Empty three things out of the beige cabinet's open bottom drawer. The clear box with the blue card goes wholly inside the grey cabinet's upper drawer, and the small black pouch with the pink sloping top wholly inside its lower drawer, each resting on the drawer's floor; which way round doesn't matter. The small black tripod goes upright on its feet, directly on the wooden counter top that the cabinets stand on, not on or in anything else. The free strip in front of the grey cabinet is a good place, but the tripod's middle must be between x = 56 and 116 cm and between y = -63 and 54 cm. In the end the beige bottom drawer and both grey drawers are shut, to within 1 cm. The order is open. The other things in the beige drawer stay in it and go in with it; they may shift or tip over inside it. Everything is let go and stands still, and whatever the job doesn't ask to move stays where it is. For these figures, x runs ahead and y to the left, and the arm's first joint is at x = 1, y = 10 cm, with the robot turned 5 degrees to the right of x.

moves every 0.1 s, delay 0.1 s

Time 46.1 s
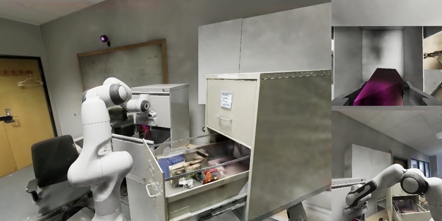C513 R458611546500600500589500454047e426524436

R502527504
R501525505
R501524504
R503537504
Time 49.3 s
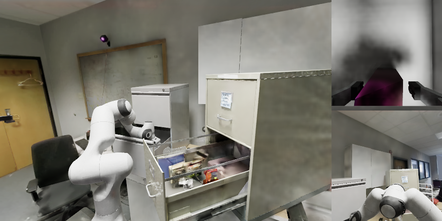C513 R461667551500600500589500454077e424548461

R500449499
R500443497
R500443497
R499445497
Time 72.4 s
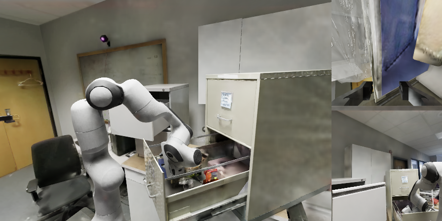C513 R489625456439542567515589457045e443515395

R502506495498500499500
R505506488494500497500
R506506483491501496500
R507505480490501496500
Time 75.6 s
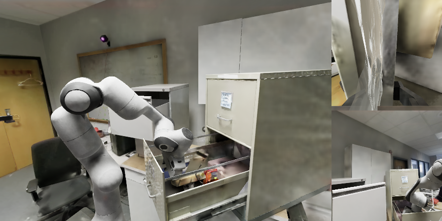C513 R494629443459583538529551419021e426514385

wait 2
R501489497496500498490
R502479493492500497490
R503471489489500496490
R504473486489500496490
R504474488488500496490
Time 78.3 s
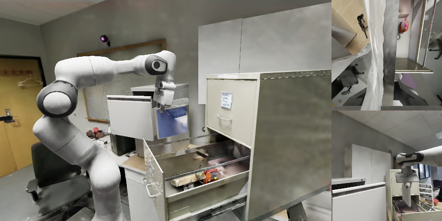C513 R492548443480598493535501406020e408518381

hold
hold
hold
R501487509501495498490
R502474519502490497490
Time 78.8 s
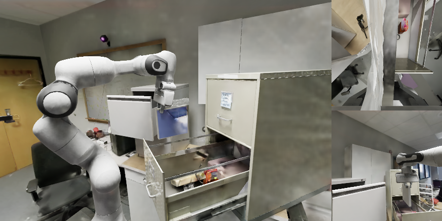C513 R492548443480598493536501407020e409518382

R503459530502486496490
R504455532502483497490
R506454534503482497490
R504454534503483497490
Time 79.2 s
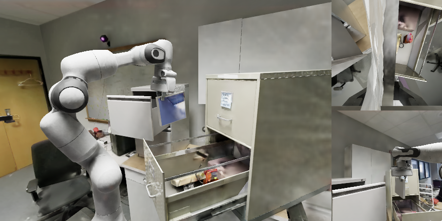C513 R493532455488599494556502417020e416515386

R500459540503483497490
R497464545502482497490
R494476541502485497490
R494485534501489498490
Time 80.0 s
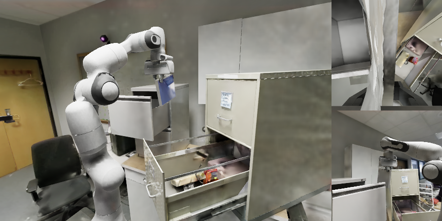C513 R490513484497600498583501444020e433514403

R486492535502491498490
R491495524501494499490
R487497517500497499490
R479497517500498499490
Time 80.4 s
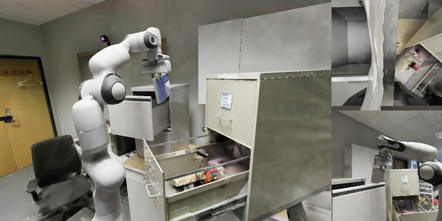C513 R486511495499600500588501452020e436515409

R469497524500497499490
R481498516
R483499512
R476499513
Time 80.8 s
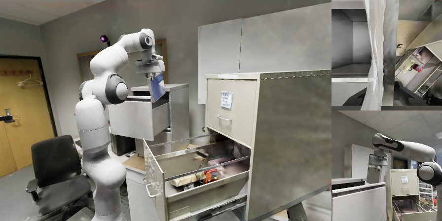C513 R476510502500600500589500455020e436515412

R464499518
R476499512
R482502511
R477503513
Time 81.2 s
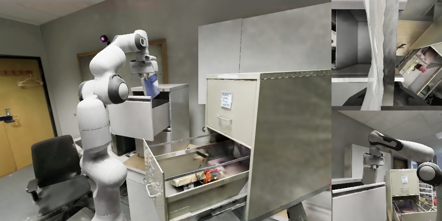C513 R465510507500600500589500455020e435516414

R465504518
R477502512
R488512510497500502490
R488522512495500503490
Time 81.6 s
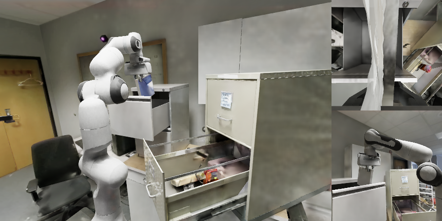C513 R455512512500600499589500455020e434516416

R480529516494500503490
R485517510497500501490
R494518505497500502490
R498526505495500503490
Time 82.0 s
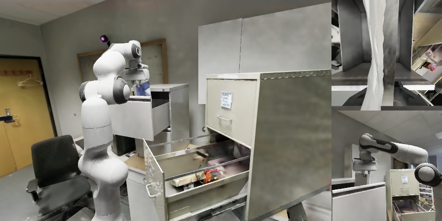C513 R449521517496600492589500455020e435517419

R495538508492500504490
R495525507495500503490
R495520505497500502490
R496524504497500502490
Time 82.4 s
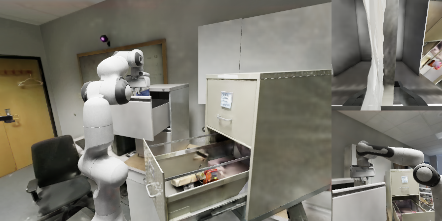C513 R448533520492598483589500455020e436518421

R496537506495500503490
R497527506496500502490
R498522503
R498525501500500501490
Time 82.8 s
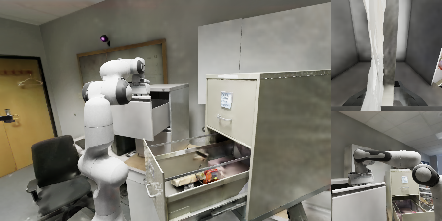C513 R447545522489597478589500455020e436518421

R499537501
R500528502499500501490
R500523501
R500525500
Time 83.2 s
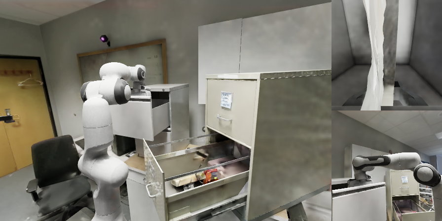C513 R447557523488597477589500455020e435517420

R500523500
R500516500
R500508499
R499511498
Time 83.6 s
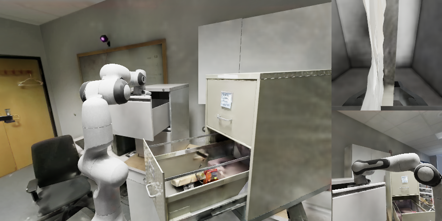C513 R447565523489597477589500455020e435517419

R499512499
R499505499
R499502499
R499502499500500500531
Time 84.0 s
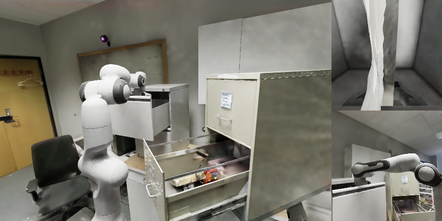C513 R447568523489597477589500455020e434517418

R500501499500500500531
R500501499500500500530
R500501499500500500508
R499502499
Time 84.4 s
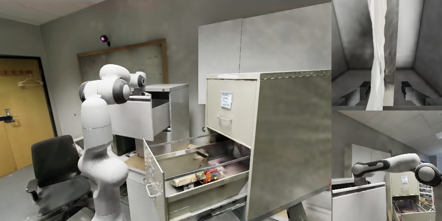C513 R447568523489597477589500455052e434517418

hold
hold
hold
hold
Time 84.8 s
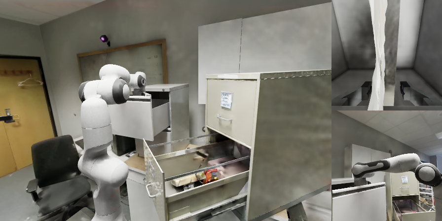C513 R447569523489597477589500455048e434517418

hold
R500485500
R500470500
R500451500
R500445501501500500500
R500448501507500497500
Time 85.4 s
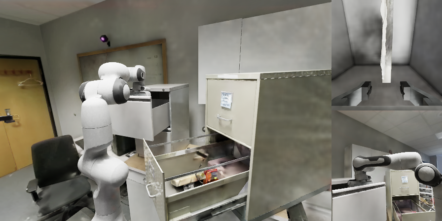C513 R447555523489597478589500455048e434517418

R500452499512500493500
R498459496515500491500
R498463496516500491500
R501472497514501493500
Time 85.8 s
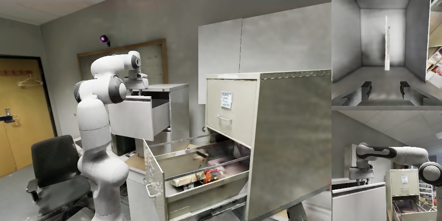C513 R446534522498600497589500455048e431516413

R500478498511500494500
R501490500505500497500
hold
R501503501
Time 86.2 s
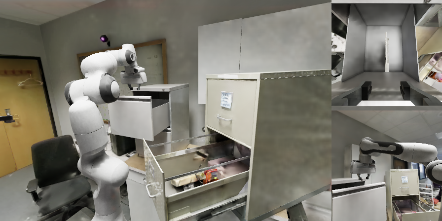C513 R446526521505599510589501455048e427514406

hold
hold
hold
hold
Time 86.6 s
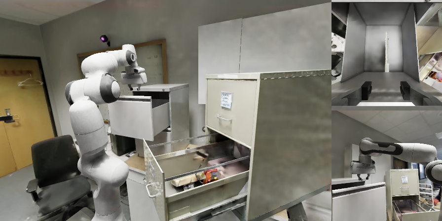C513 R446526522505599510589500455048e426514404

hold
R495501489505500497500
R489502477509500495500
R483502466513500493500
R483503466513500494500
R488505474512499495500
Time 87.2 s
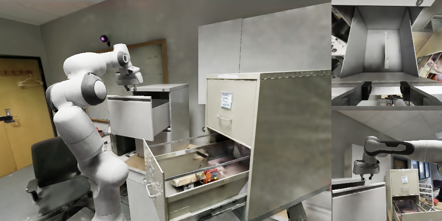C513 R441526512513597523589499454048e418515389

R488508474512499495500
R486509472513500494500
R489508479510500496500
R495518491508500497500
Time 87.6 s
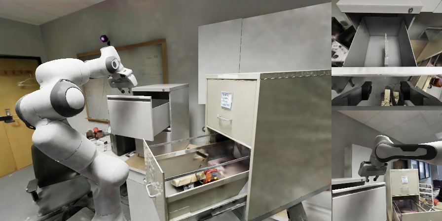C513 R436528501521590539589499454048e408521370

R501527502508499497500
R503536503509500496500
R500535501509500496500
R502531504507500497500
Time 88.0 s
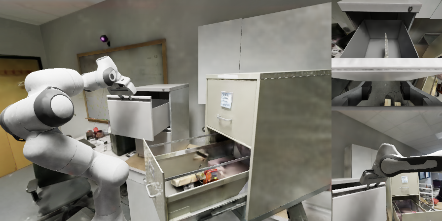C513 R436540501526584548589499454048e404526361

R503531506507499497500
R503518506505500499500
R502507506
R503499508
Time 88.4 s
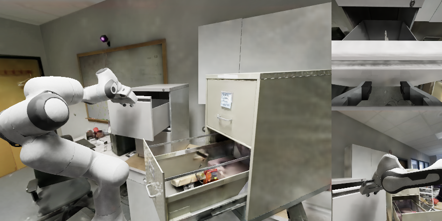C513 R437550503528579555589500454048e402528359

R505499509
R507500513
R509499517
R514499528
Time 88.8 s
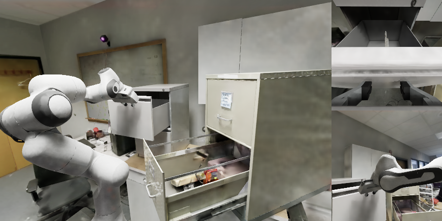C513 R439550506528579554589500454048e403525363

R518499535
R517499533
R516498531
R515498530
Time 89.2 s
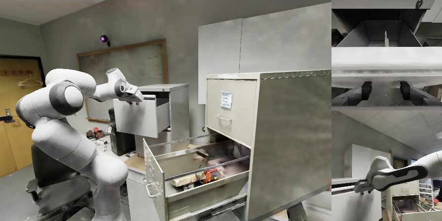C513 R445550519527579555589501454048e407520375

R516498532
R518498535
R518498535
R516498532
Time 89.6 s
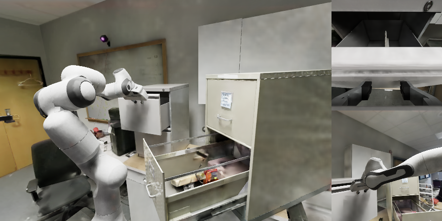C513 R451550531527579554589500455048e413516387

R517498532
R517498533
R517498533
R517498534
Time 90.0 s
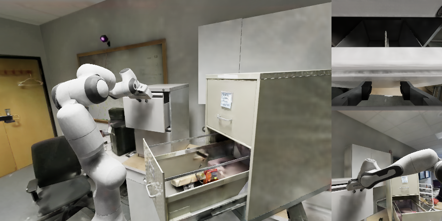C513 R457550544527579554589500455048e420514400

R517498533
R517498532
R517497532
R517497532
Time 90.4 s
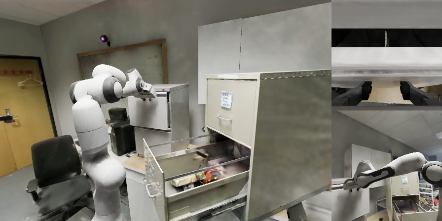C513 R464551556527579555589500455048e430515411

R512497523
R508497515
R504497506
R503498506
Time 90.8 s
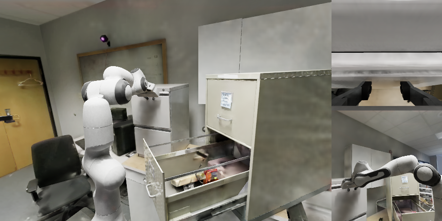C513 R468550564528579555589500455049e437518419

R503498507
R503498508
R502498505
R502498504
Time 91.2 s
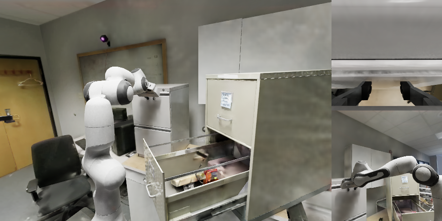C513 R469550566528579554589500454049e438518421

R499496499501500499530
R497494494501500499530
R491484485501500500518
R488477477
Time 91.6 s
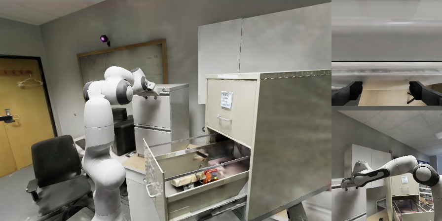C513 R468548565528578555589500454080e436518419

R488471475
R488473476
R495487488
R499497496
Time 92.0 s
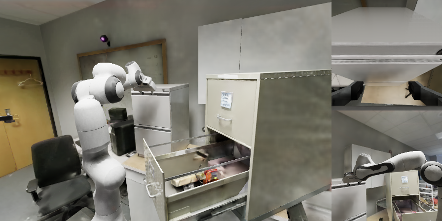C513 R463537556528578555589500454077e430515412

R501504502
hold
hold
hold
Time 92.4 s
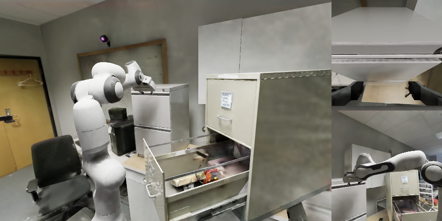C513 R463537556528579555589500454077e429515411

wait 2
R500500496499500500500e498500497
R500500485497503499500e493498490
R499500468495507499500e485497478
R499499451494512498500e479497465
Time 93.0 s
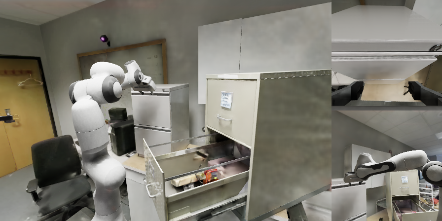C513 R464538551530580552588498452077e427515408

R501499436494515499500e476498454
R505500423495517500500e477502445
R507501410496519502500e479507435
R508506400496521505500e485513428
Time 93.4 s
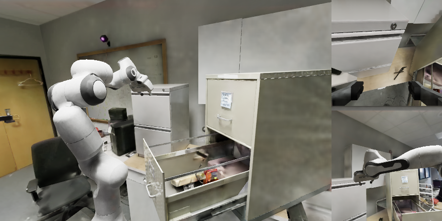C513 R466537523541584537574493433077e419515388

R507515396496521509500e494521424
R507525397497520512500e504528422
R505536402498518514500e514536423
R500546410497515515500e523543427
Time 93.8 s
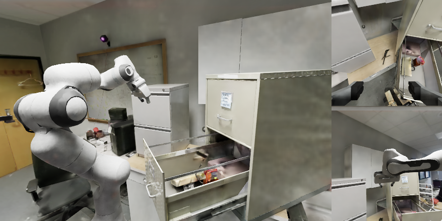C513 R469544479537591519550498413077e417525358

R495554422496511517500e530548435
R490558436495508517500e535550446
R487556448494505515500e537549456
R485550460494503513500e535546467
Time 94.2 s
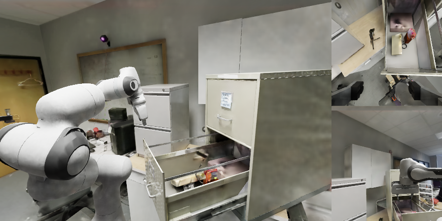C513 R467567448515599508536502407077e428544333

R485541471495501511500e531539477
R488530481496500507500e523530485
R493517489497500503500e513517492
R497505496e504506498
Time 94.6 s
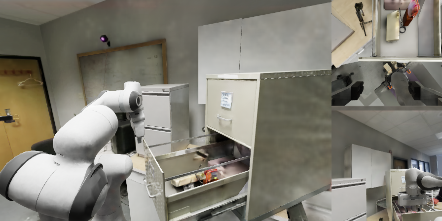C513 R461583437500600501535500406077e439558323

hold
R501498500
hold
hold
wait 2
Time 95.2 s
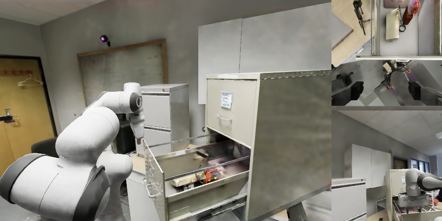C513 R461584436500600500535500406077e440560323

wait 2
R503513501
R506526502
R508536503
R508535503
R508522502
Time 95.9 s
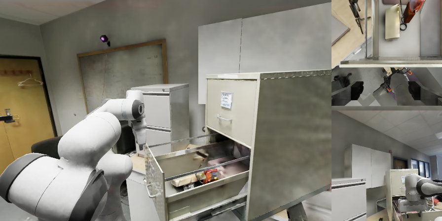C513 R463594437500600499534499406077e439560322

R508512503
R509503504
R510502505
R510501505e510497503
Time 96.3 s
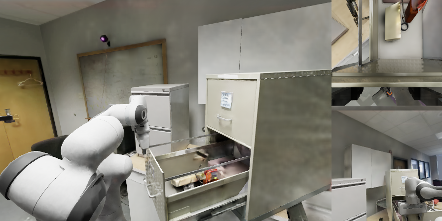C513 R466598438500600500534499406077e439560322

R509500504e511500502
R513500506502499499500
R520500509503500496500
R528500512503500494500
